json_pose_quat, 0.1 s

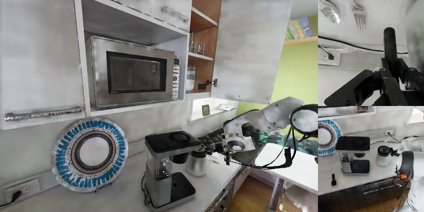R 698 -159 110, 81 26 -52, -35 93 -8, 20. Camera 137 613 647, 83 -52 -21, -53 -85 3
{"arm": {"position": [0.698, -0.159, 0.110], "rotation": [0.486, -0.173, 0.855, 0.052], "gripper": 0.020}}

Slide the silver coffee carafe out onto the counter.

{"arm": {"position": [0.701, -0.157, 0.110], "rotation": [0.491, -0.171, 0.852, 0.055], "gripper": 0.004}}
